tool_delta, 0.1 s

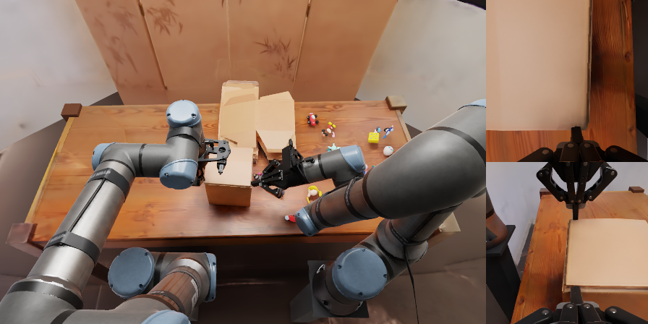R 40 833 440, -86 51 2, 2 0 100, 1. L -129 825 452, 2 100 1, -5 1 -100, 0. Camera 983, 0 85 53, 100 0 0

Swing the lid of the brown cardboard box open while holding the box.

R500500500500500500499 L502500488500501500501
